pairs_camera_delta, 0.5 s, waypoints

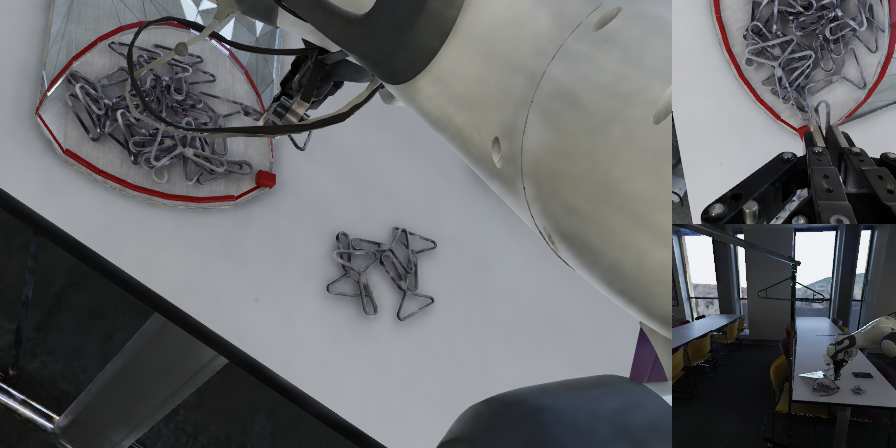R -48 -87 821, -47 40 79, 37 -72 59, 9. Camera 696, 47 -44 -76

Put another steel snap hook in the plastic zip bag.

position x=-55 y=-19 z=+25 rotation rx=-2.3 ry=+3.7 rz=+9.0 grip=-9
